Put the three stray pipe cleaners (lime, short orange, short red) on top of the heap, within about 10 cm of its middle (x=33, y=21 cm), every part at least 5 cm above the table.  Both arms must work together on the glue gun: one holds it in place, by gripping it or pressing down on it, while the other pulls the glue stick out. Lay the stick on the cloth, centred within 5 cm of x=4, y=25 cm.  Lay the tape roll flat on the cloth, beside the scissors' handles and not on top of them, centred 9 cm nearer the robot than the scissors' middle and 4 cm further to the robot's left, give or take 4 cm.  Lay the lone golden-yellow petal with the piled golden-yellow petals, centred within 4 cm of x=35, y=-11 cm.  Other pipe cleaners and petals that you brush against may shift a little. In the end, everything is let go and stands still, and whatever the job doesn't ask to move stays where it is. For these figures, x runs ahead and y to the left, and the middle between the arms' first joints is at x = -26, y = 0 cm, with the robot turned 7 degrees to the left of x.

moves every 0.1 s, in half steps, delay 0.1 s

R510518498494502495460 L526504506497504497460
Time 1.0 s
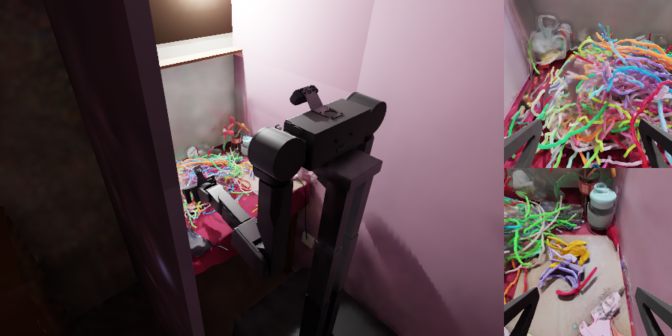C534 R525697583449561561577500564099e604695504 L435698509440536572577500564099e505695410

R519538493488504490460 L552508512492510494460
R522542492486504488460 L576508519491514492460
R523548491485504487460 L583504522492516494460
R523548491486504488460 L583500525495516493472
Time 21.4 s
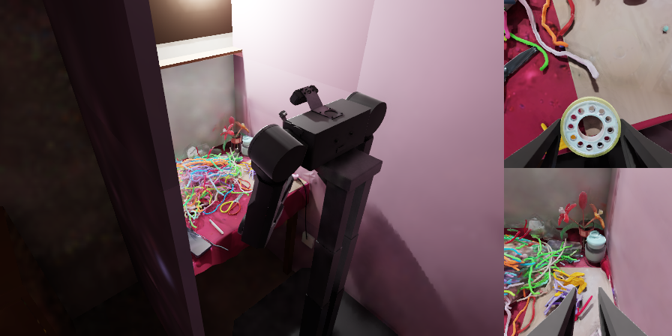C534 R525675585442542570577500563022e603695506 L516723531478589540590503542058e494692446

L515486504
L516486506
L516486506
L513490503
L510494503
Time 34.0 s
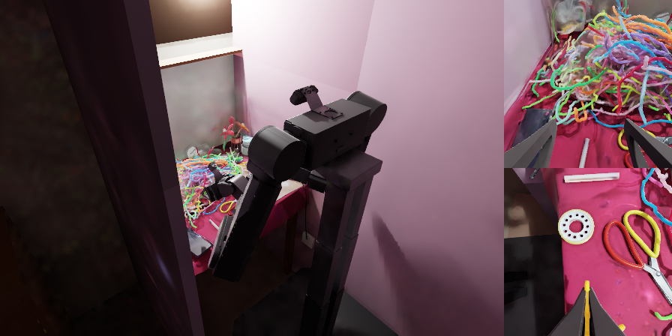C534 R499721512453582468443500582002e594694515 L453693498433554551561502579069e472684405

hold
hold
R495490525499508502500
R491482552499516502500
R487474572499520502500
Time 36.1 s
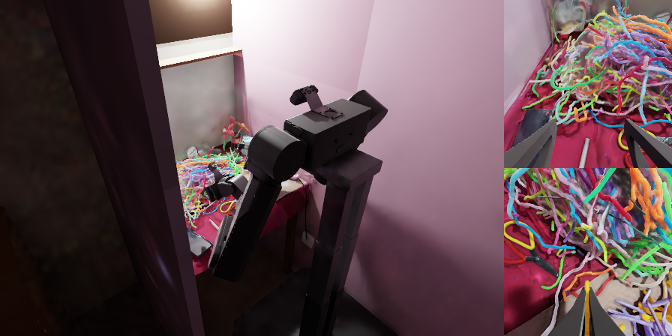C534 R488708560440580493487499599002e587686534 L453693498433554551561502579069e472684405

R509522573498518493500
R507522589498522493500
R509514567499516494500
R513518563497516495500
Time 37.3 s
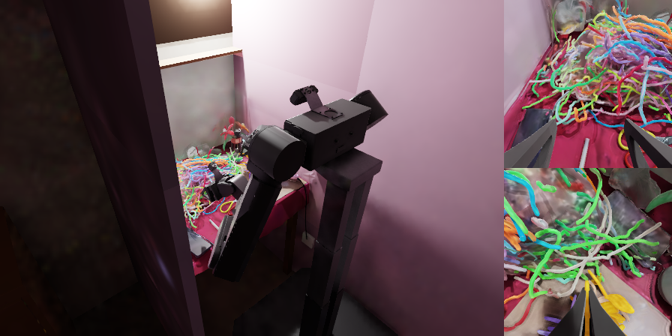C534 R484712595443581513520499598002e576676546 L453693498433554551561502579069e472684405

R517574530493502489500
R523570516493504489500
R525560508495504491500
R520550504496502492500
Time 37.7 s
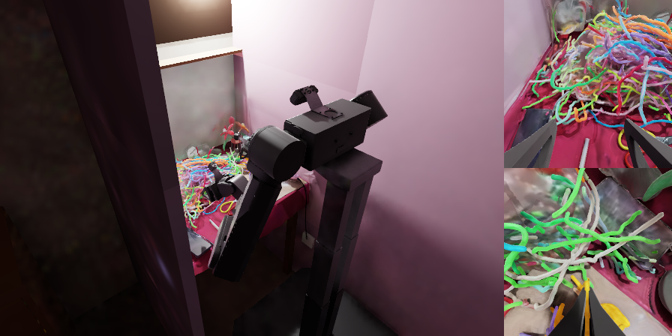C534 R483721599445583512521500598002e573671550 L453693498433554551561502579069e472684405

R516530506498502493519
R515516507498502496519
R510510506500502497513
R512512505
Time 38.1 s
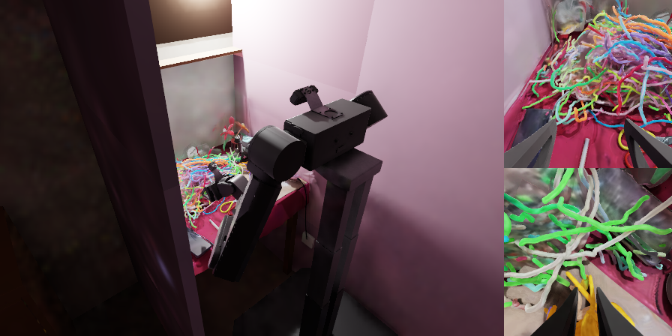C534 R484725600446584512521500598019e573671551 L453693498433554551561502579069e472684405

R512512505
R512510505
R512508505
R508480499500500503500
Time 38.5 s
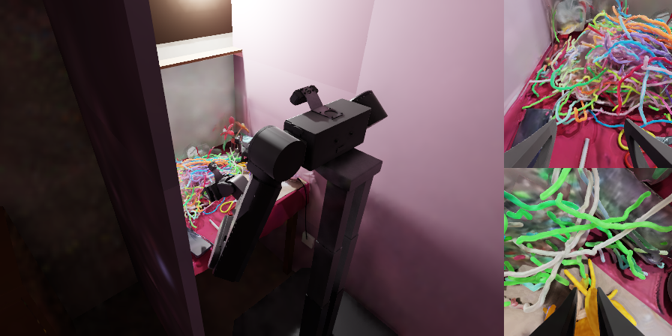C534 R484726599447584511521500598020e573671551 L453693498433554551561502579069e472684405

R508456494
R510430485504500511500
R515424482505502512500
R528428461505502509500
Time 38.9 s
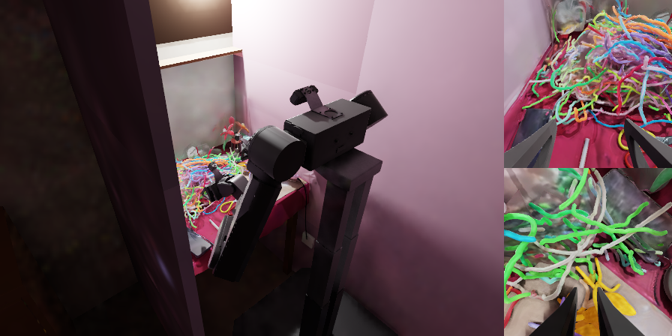C534 R485718596446584511521501598020e576674548 L453693498433554551561502579069e472684405

R539436441503502505500
R528458461503500505500
R507474488505500507500
R501482506
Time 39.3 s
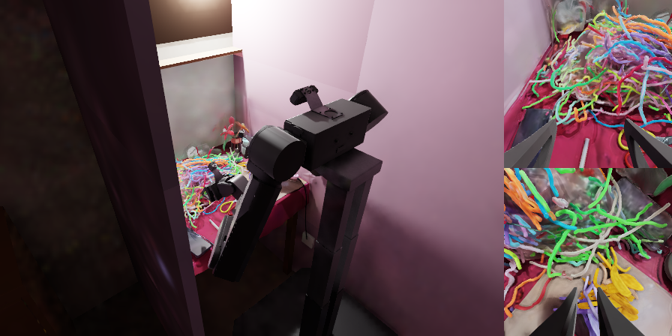C534 R490710587445583511521500598020e582681540 L453693498433554551561502579069e472684405

R502488507
R503490505
R503490505
R502492504
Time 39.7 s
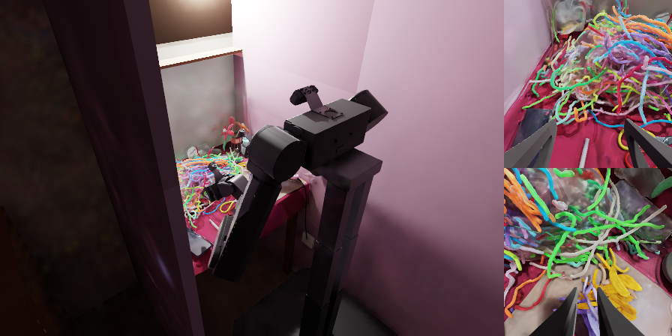C534 R490709587444582512521500598020e582681540 L453693498433554551561502579069e472684405

R503498503
R503500503
R503500503
hold
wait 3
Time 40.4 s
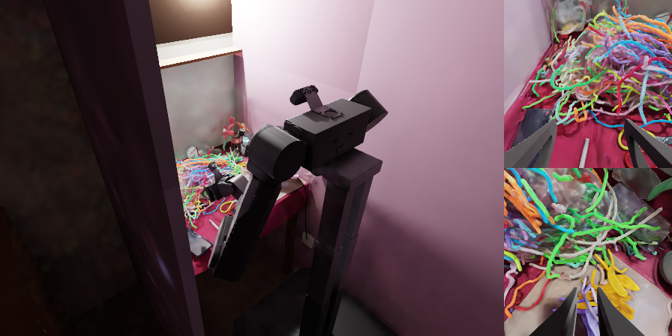C534 R490708588444582513522500598020e582681540 L453693498433554551561502579069e472684405

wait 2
R487526450500490497500e503510484
R461576335501470493500e506534445
R446616221498452490500e508554406
R465592276492464494500e506544421
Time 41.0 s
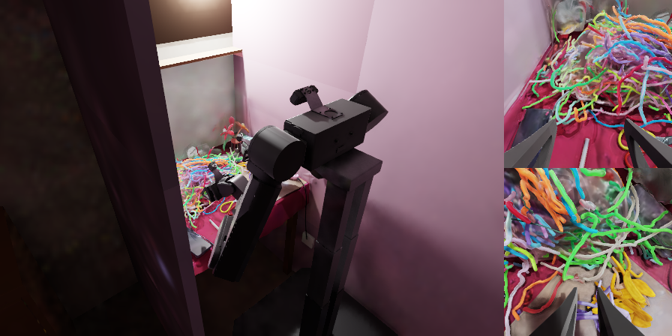C534 R487715573445583510512496599020e583683537 L453693498433554551561502579069e472684405

R468542335492476501500e495528444
R476488451503492505500e492504488
R485490472503492503500
R493502486
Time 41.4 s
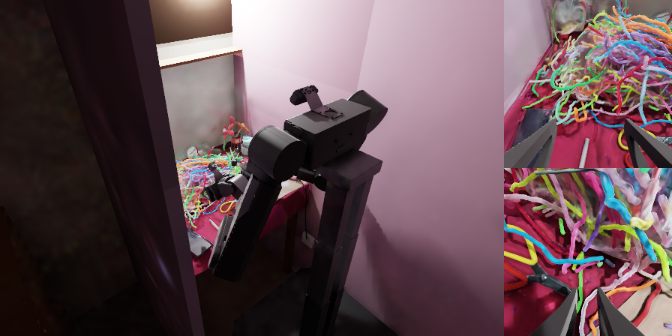C534 R483724546445584499498500600020e584689527 L453693498433554551561502579069e472684405

R493504486
R495504488
R495504488
R496504492
R497502495
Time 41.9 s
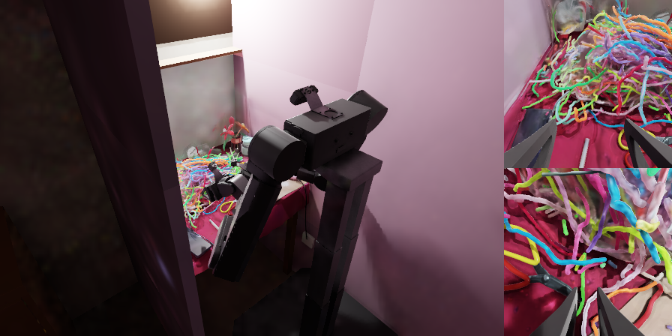C534 R482724546445584499497500600020e584689527 L453693498433554551561502579069e472684405

R497500495
R497500495
R495500496
R495498496
R497500497
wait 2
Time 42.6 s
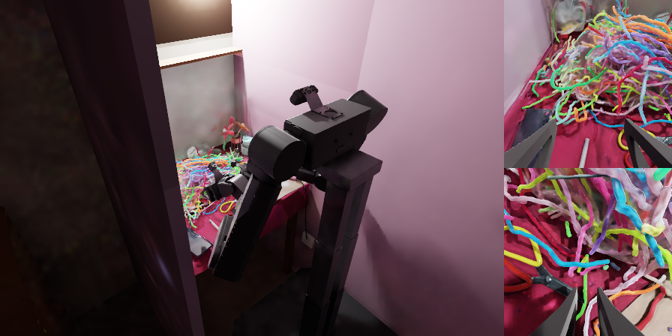C534 R482724545445584498496500600020e584689527 L453693498433554551561502579069e472684405

hold
R498520499500500500496
R497538497
R499546494
R501540496
R500530497
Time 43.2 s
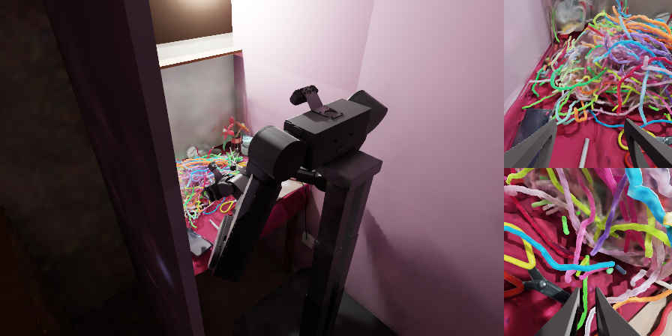C534 R481730545444583499496499600016e583689527 L453693498433554551561502579069e472684405

R501526498
R501522498
R501520498
R500514500
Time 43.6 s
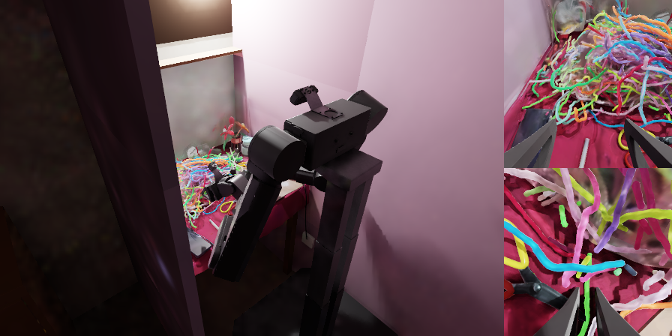C534 R481734544444583498496499600016e583689526 L453693498433554551561502579069e472684405

R503512500
R503512500498500496495
R503512500498500496495
R504512501500502497494
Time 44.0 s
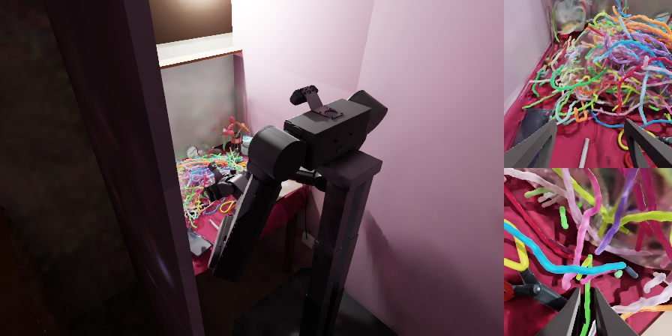C534 R480734544444583498495499600012e583689526 L453693498433554551561502579069e472684405

R506510502500502497495
R506508502500502497495
R507508501
R507508501
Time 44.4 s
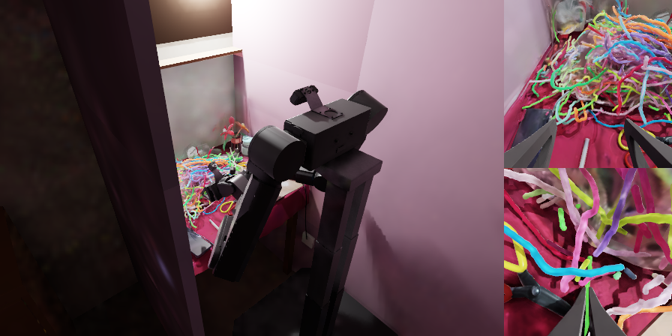C534 R480734544444583499496499600003e583689526 L453693498433554551561502579069e472684405

R506508499
R506508499
R506500499
R504492501
R507490501497500495500
R509488502495500491500
R507486501496500486500
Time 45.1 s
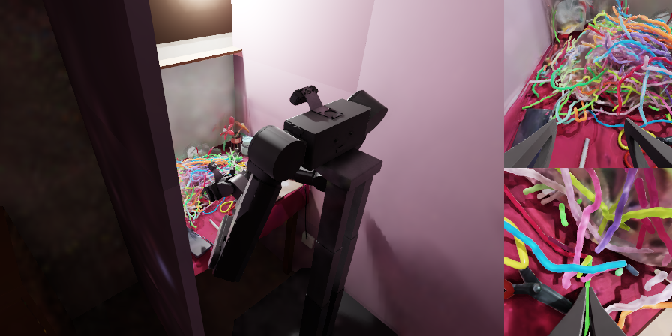C534 R482734544448585497496501600003e582689526 L453693498433554551561502579069e472684405

R504484501496500486500
R503484500496500492500
R504484501
R507484501
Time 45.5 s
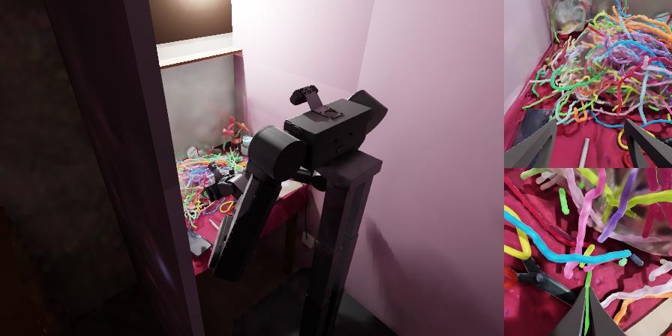C534 R484734543457590494496504600003e581689527 L453693498433554551561502579069e472684405

R513484497
R515486494
R516486500
R513484506
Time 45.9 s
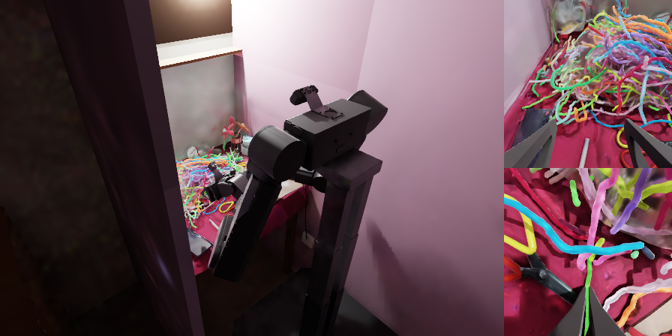C534 R486734541458590493496506600003e582690525 L453693498433554551561502579069e472684405

R515484510
R516484508
R515484510
R509484510
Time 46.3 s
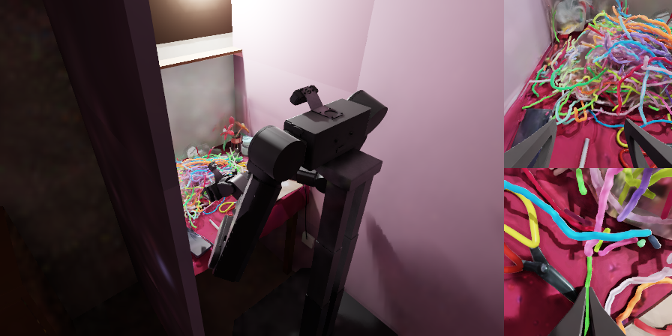C534 R488734540458590493496506600003e584690524 L453693498433554551561502579069e472684405

R505484512
R504484514
R504484514
R503484513
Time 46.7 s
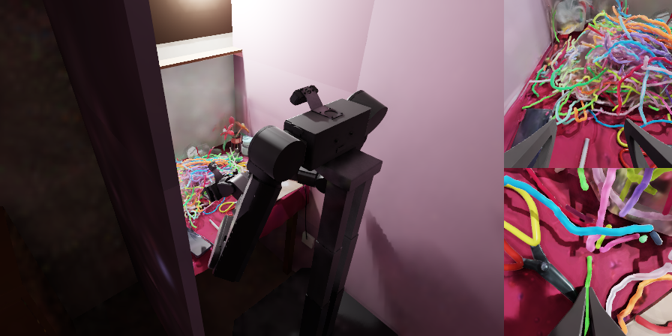C534 R489734540458590493496506600003e585690524 L453693498433554551561502579069e472684405

R501486511
R496490505
R497494503
R497496503
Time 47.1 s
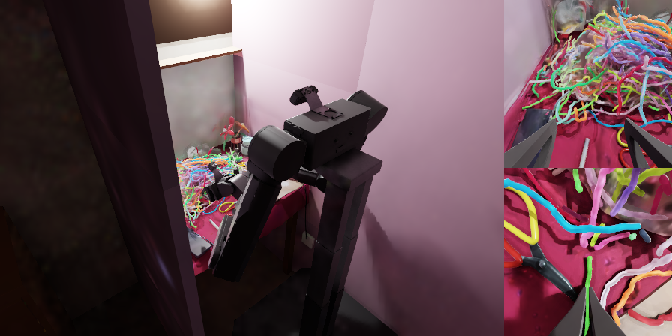C534 R489733541456590494496505600003e586690525 L453693498433554551561502579069e472684405

R499496502
R500496503
hold
hold
hold
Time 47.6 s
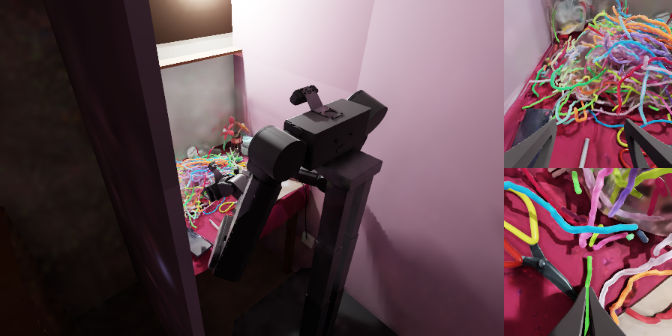C534 R489732541456590494496505600003e586690525 L453693498433554551561502579069e472684405

hold
R500472500503500503500
R501444498506500505500
R487412503507500516500
R478400505505498525500
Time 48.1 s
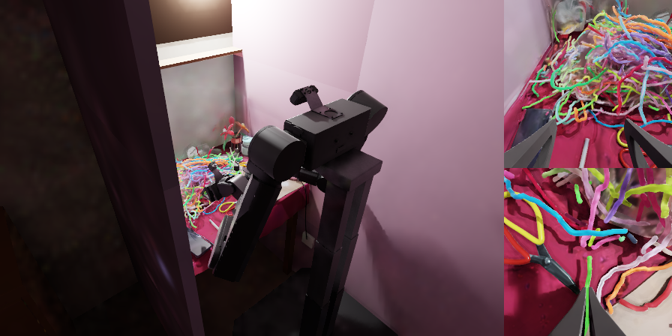C534 R489725542454589496496502600003e587690525 L453693498433554551561502579069e472684405

R466394513504498529500
R455392520502498533500
R437392526502498535500
R427396525501498537500
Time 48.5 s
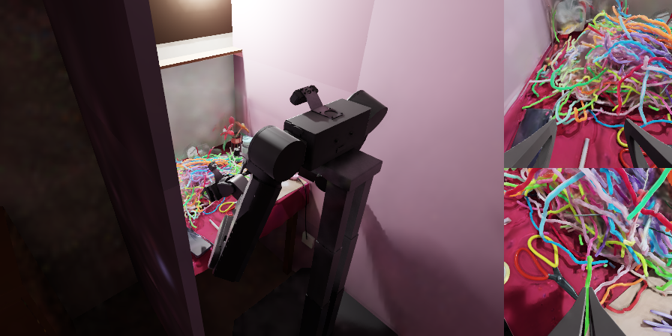C534 R483706544438578496494501600003e585689527 L453693498433554551561502579069e472684405

R423426514499498520500
R422452506497500503500
R419464500497498497500
R447484495
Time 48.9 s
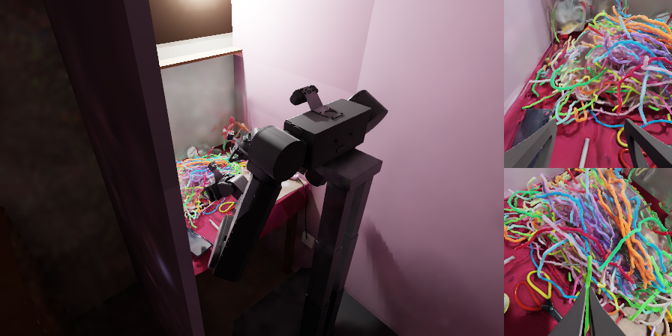C534 R470691549428570497494499600003e576685532 L453693498433554551561502579069e472684405

R444496495498498493500e450472523
R433502496499498489500e437462528
R414494496499496489500
R437488492499496494500
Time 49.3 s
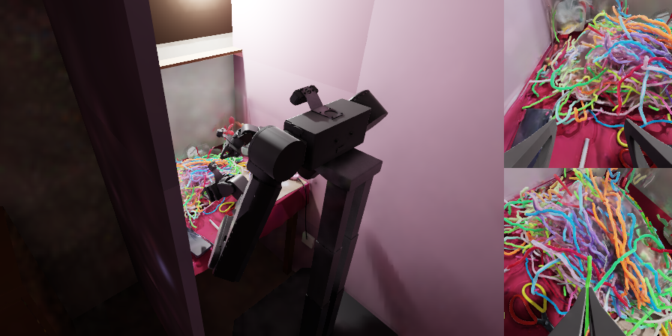C534 R460688552431573497494499600003e566680537 L453693498433554551561502579069e472684405

R442502488498496493500
R436512496499498489500
R416502498499498486500e420432527
R411502491500496487500e416424526
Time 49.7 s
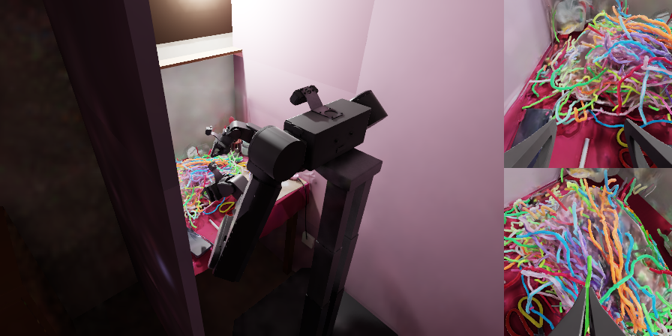C534 R449687553435576496494500600003e554672540 L453693498433554551561502579069e472684405

R423524496503496484500
R450558492500498482500
R467574483498498480500
R485568487499498486500
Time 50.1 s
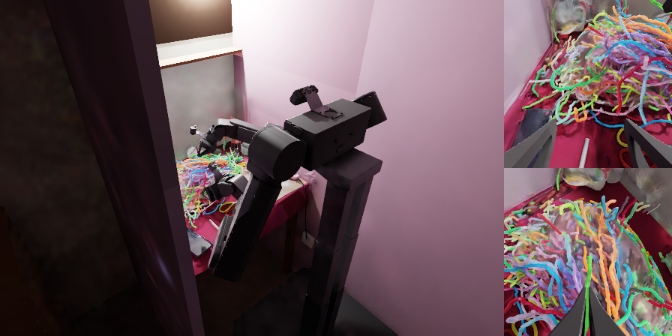C534 R435689554440580496493500600003e542660544 L453693498433554551561502579069e472684405

R490552487499498492500
R493526489501500496521
R492510485501498498521e492488504
R490502481501496498515e492488504
